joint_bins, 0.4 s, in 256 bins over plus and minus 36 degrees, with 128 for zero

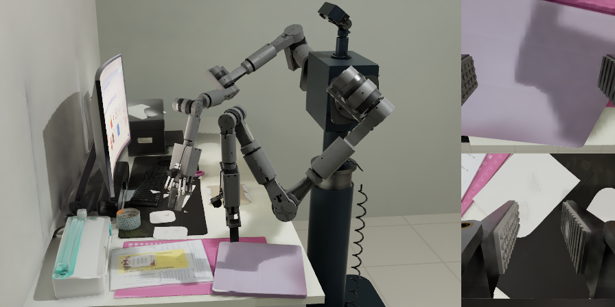R joints -19 108 55 -40 39 69 17, 525 145 82, 26 31 -92, 62 -78 -9, 32. L joints 44 93 -100 -107 -22 150 -29, 367 435 123, -4 0 -100, 2 -100 0, 81. Camera 512 1774 851, -10 -93 -34, -99 10 0

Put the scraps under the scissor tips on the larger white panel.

125 68 68 87 195 148 129 108 128 128 128 128 128 128 128 255
